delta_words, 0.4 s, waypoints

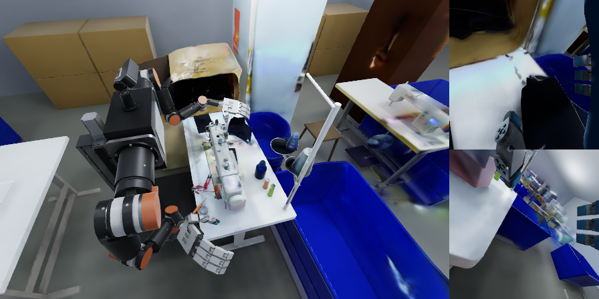R -29 929 298, 76 62 19, -23 -1 97, 142, tips -102 -34 150, -164 -201 127, -135 -219 125, -105 -237 123. L 66 973 1222, -7 86 50, 92 -13 36, 143, tips -105 36 147, -156 203 128, -126 220 127, -94 233 127. Camera 1038, 0 74 67, 100 0 0

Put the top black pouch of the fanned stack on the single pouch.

L down 20 tipaway 0 open 1t500500500i500500500m500500500r500500500
